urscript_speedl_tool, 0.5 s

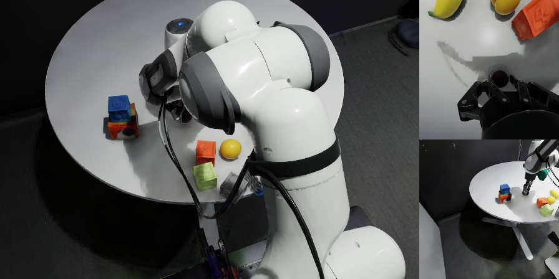R -70 989 725, 0 100 -1, -66 -1 -75, 58. Camera 1025, 0 84 54, 100 0 0

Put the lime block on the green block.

speedl(in_tool([0.024, 0.016, -0.090, 0.00, 0.00, 0.05]), a=5)
rq_move(25)
